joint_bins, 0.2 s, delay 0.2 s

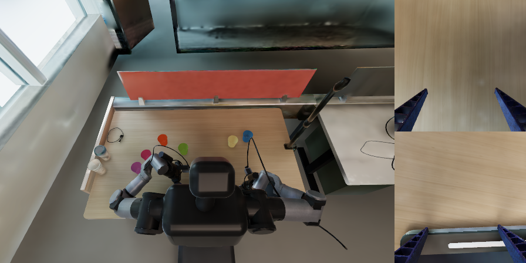R joints -3 -78 39 -127 -39 54 -48, 231 -318 20, 27 7 -96, 24 -97 0, 103. L joints -16 49 -19 -128 67 86 130, 263 130 117, 2 -47 -89, -100 -3 0, 103. Camera -138 10 1294, 55 2 -84, -1 -100 -3

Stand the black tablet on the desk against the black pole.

158 117 108 136 119 81 125 255 128 128 128 128 128 128 128 255
